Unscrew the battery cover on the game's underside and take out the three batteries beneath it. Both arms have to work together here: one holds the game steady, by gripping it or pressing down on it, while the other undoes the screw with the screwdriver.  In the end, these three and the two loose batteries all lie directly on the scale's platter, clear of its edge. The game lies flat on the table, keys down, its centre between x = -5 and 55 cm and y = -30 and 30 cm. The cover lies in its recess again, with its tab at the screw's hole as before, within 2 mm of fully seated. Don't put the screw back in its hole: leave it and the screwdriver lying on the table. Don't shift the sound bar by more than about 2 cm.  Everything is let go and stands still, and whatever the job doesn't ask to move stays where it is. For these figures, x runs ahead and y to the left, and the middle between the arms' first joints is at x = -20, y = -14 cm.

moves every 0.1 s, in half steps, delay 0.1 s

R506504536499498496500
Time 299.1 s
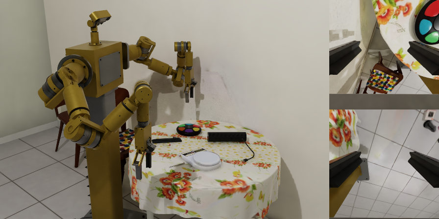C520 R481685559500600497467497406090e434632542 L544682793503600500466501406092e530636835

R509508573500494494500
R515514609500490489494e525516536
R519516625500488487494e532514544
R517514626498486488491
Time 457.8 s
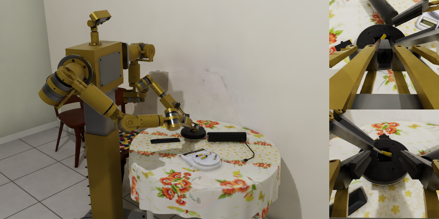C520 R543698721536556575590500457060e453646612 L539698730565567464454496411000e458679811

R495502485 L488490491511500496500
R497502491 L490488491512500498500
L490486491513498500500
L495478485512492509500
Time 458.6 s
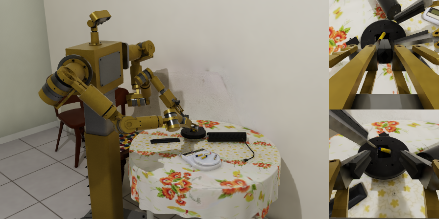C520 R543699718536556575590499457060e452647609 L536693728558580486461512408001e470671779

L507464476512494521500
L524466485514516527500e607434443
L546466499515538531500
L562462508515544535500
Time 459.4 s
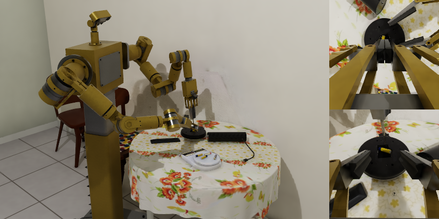C520 R543699718536556575590499457060e452647609 L546683726509599496420505440001e511642762

L536476523509556514500
L520488520505562507500
L513490519500564500500e537484544
L507496521499566498500e534490549
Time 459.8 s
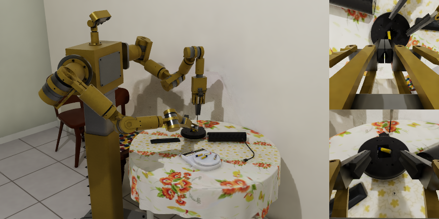C520 R543699718536556575590499457060e452647609 L552679730499600500401499483001e524631767

L514496527501564497500
L509498520502554499500
L507496514500544500500
L505498509500522500500e514490523
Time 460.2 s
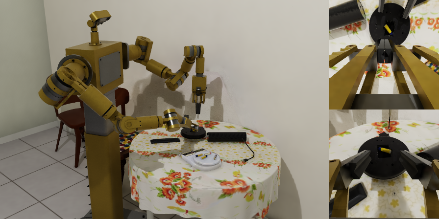C520 R543699718536556575590499457060e452647609 L553679733499600501404499528001e529629775

L504500505e510492516
L503500503
hold
hold
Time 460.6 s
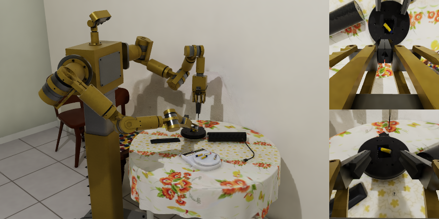C520 R543699718536556575590499457060e452647610 L554679734499600501406499534001e530628777

R507504519504498499511
R513508536506498498511
R512508547508500499517
R512506547508498497511
R504508530504500501508
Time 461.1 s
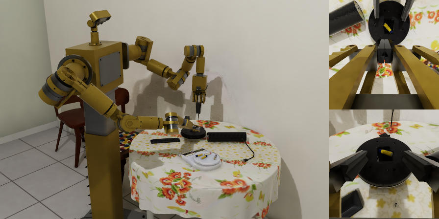C520 R544702724535553577591498459075e452645616 L554679734499600501406499534001e530628777

R501508515
R499512504
R501514502
R498512501
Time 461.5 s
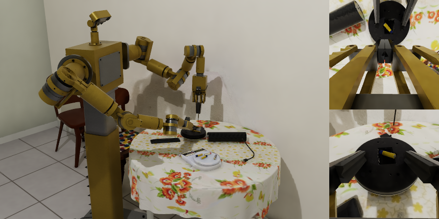C520 R545704727535552578591499459078e452644621 L554679734499600501406499534001e530628777

R498512501
R499512498
R497512499
R497508499500512500500
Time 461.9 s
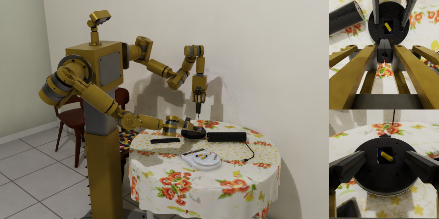C520 R546705727536551578591499458079e452644622 L554679734499600501406499534001e530628777

R497504499500526500500
R488510496497528499500
R488510496497528499500
R491504499499528496500
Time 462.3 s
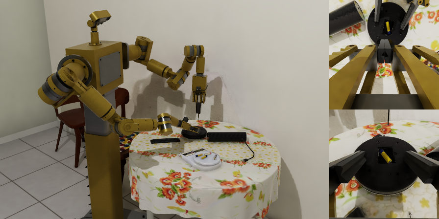C520 R546705727550551570581501441079e446652618 L554679734499600501406499534001e530628777

R492502501499528496500
R492502501499528498500e456528532
R489502504500530500500e447528553
R489502506500530500500
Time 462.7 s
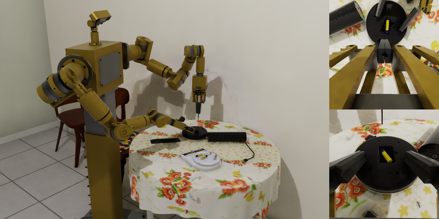C520 R546705726566550556565499424079e438658621 L554679734499600501406499534001e530628777

R486502509500530500500
R484504510501530502500
R484504510503530503500e450486581
R483502512503528503500e514468533
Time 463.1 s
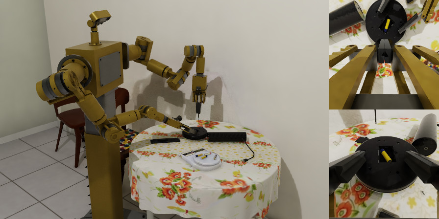C520 R546705725578550539546499411079e426660637 L554679734499600501406499534001e530628777

R489500510500526500500
R504486501494514496500
R500500500500500500500
R500500500500500500500
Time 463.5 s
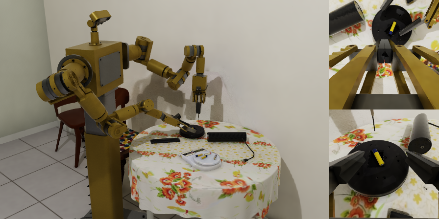C520 R546703724581549532537501407081e426658640 L554679734499600501406499534001e530628777

R498496507
hold
hold
Re513498489
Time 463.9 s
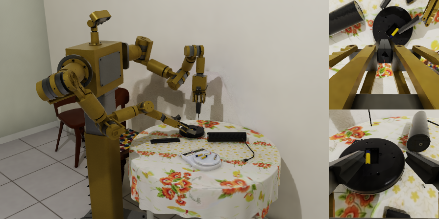C520 R546704724581550532537501407081e425658641 L554679734499600501406499534001e530628777

R496504501498502501500
R496504501496504499500e518490498
R489508506
R494502506498502501500
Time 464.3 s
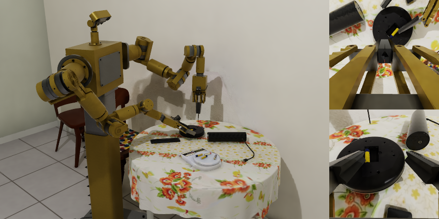C520 R545705724581550530534501406081e428656640 L554679734499600501406499534000e530628777

R492508503499506503500e558464484
R497504503496504499500e569454480
R506490498492500496500
R508478497
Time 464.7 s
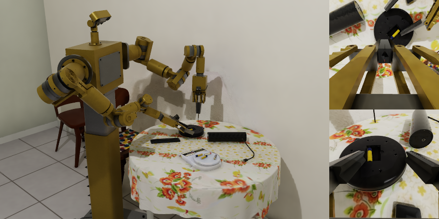C520 R543705726581551528532501405081e437651638 L554679734499600501406499534000e530628777

R499478496
R492476494
R491480493500494500500
R492486490501486502500
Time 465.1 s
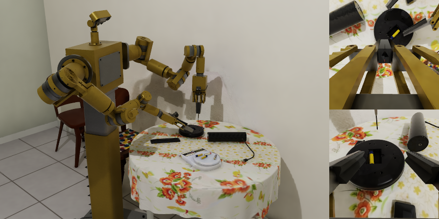C520 R542701726581551529533500406081e440649635 L554679734499600501406499534000e530628777

R500494477499472503495
R507500472498458501495
R515502459496454501492
R518504455494454502492
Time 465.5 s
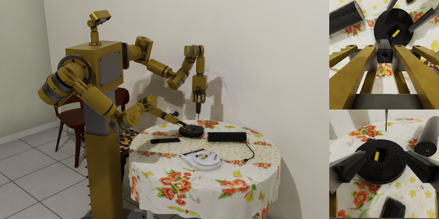C520 R539699726569553549557500418076e447649617 L554679734499600501406499534000e530628777

R518502460496458501492
R522502460496478501492
R514506467497482503492
R510504480497480503492
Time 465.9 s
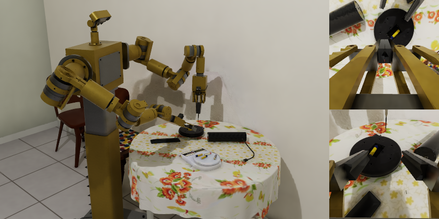C520 R540699722553554565578499438065e458638600 L554679734499600501406499534000e530628777

R516502473499476503492
R508502476499468504492
R506504481500480506492
R504500492504496505492
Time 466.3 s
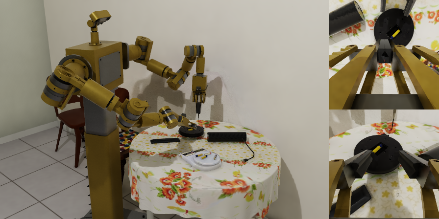C520 R541698719539556573589497455054e459636599 L554679734499600501406499534000e530628777

R501502496501500504492
R498506494499500503494
R499504496
R499504496
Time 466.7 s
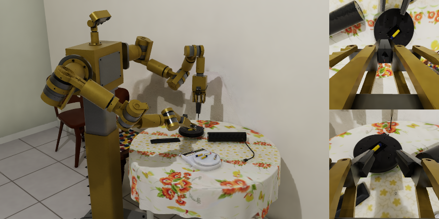C520 R541698719538555574590499456045e458637600 L554679734499600501406499534000e530628777

R499504496
hold
hold
hold
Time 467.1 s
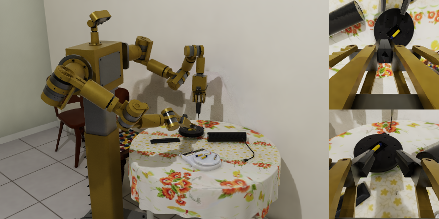C520 R541698719537556574589499455045e459637599 L554679734499600501406499534000e530628777

hold
R496502512500518500500 L487508505500482500500
R495506517498528501500 L475516509500462500500
R487498524499518496500 L480514505500478500500
R489494529500526494508 L476514504500474500500e498516513
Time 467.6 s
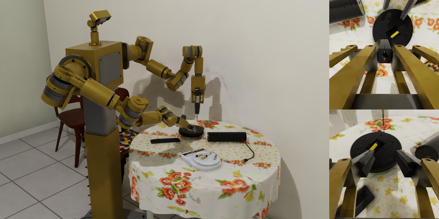C520 R541700719546557568582502443045e460635599 L551680735500600501402500518000e529631777

R489498534499540496508 L469520507500456500500e495524517
R486494545499548496512e458564596 L467526514500452500500
R489486553502556495508e436574631 L462526511500450500500
R485484552505554496509e431556641 L463524509500456500500
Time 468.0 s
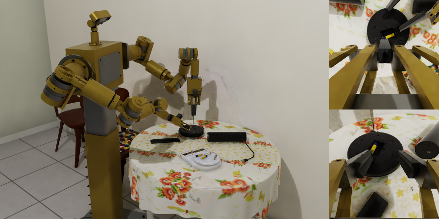C520 R541701723563557552565498424055e457638610 L545684737500600501401500485000e527636779

R474490554506544500506e434528636 L466522506499462503500e493522517
R476498540503518501500 L480514503499480503500e505506521
R483500523 L499504509
hold
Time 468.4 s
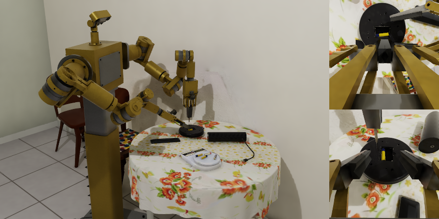C520 R537700732574556537545500411060e447644631 L540687738499600500407499464000e525641780

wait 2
L502506495
L502512489
L502514493
L501512496e516490522
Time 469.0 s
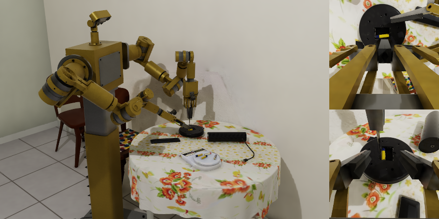C520 R537700732574556537545500411060e447644631 L540688737499600500407499464000e525641780

L501512497e520488527
L509510507
L502510506497500499500
L499512504
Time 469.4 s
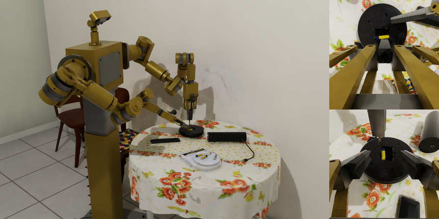C520 R537700732574556537545500411060e447644631 L540691736499600500407499464000e527640784

L499512504494500500500e510504541
L500510506489500500500e514504550
L507506514487498498500
L503504514485498499500
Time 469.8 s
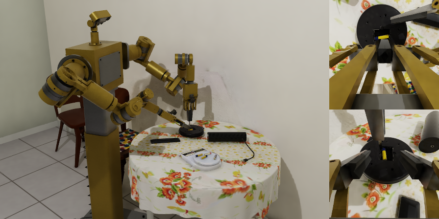C520 R537700732574556537545500411060e447644631 L540692736500600493407498465000e528642791

L502504512483498500500
L502506512483498500500
L500506513483498500500e494518561
L500504511484498502500e492518560
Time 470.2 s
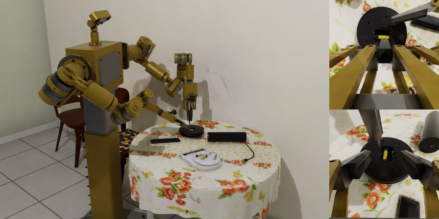C520 R537700732574556537545500411060e447644631 L541693738501598480407493464000e526647802

L503504516485498501500
L500504513483498500500
L500506513483498500500
L500508513483498500500
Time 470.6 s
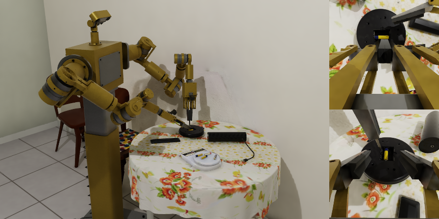C520 R537700732574556537545500411060e447644631 L541693739501595468407489465000e523651813

L500508513481496500500
L500510513481496500500
L500512513481496500500
L500512513482496502500
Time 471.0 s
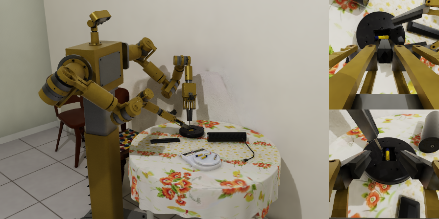C520 R537700732574556537545500411060e447644631 L541694740502589454407484466000e516657825

L498512511482496502500
L497512510481494500500
L497512510481494500500
L497514510482496502500
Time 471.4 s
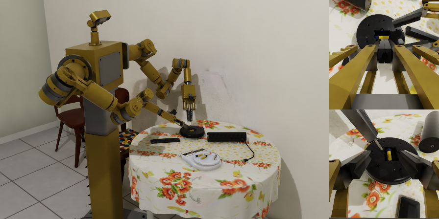C520 R537700732574556537545500411060e447644631 L541695741503581441408479466001e506663835

L498510507489496504500
L496508506e483510500
Le495506491
hold
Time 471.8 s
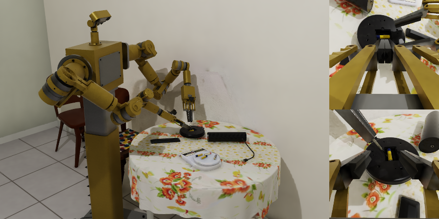C520 R537700732574556537545500411060e447644630 L542696742504577436409476465001e499665839

hold
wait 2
R508502493500488500495
R517502488500476500495
R529504473500476500495
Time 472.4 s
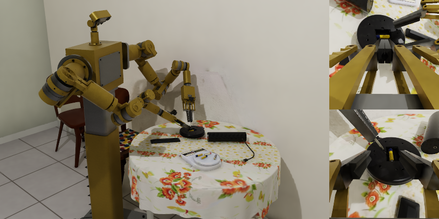C520 R537700732571556542551500414059e449644627 L541696742504577436410476465001e499666839

R529504473500476500492
R522508479500488500492
R517510483499498498492
R502510499500500500492
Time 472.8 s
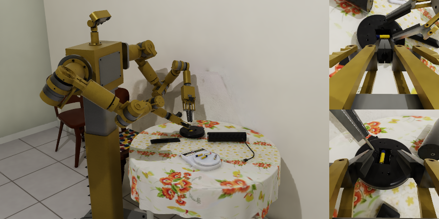C520 R542701728566556551562499421049e454642616 L541696742504577436410476465001e499666839

R500512500500500500492
R500512500500500500495
R500512500
R499512498
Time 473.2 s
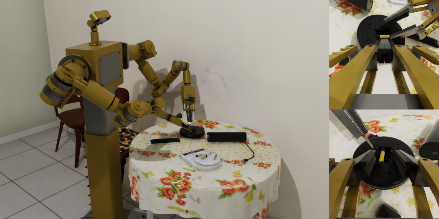C520 R542703728566555551562500421041e454642616 L541696742504577436410476465001e499666839

R499510498
R499506498
hold
hold
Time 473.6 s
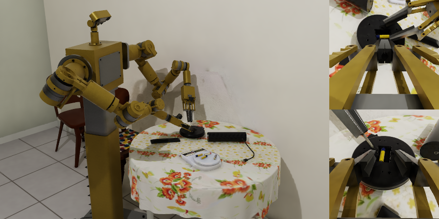C520 R542703728566555552562499422041e453643616 L541696742504577436410476465001e498666839

hold
L499502498497496497500
L499504496492492496500
L491508499491492499500
L489510500493492498500
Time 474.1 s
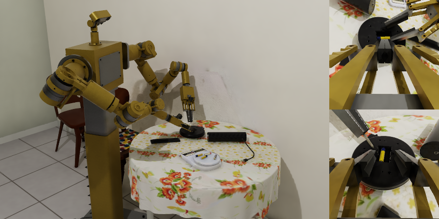C520 R542703728566555552562499422041e453643616 L542696742508574433410477463001e494668840

L490510497493490498500
L490510495491490499500
L490510497494496502500
L491510499
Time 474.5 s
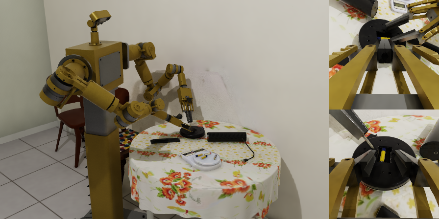C520 R543703728566555552562499422041e453643616 L542697742515570430412476458001e485671841

L497504499
L497504499
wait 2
L499504496
L498504494
L497506492499500498500
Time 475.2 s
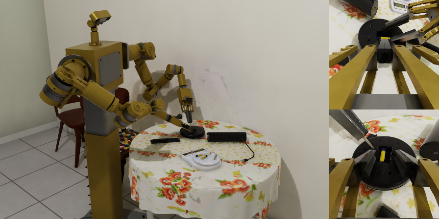C520 R543703728566555552562499422041e453643616 L542697741515570430413476458001e484671841

L497508491
L495510491
L494510489498500501500
L498504494
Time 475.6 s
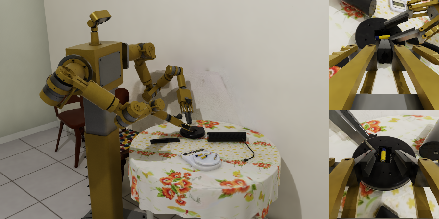C520 R543703728566555552562499422041e453643616 L540699740514569429412476458000e483672840

hold
hold
hold
hold
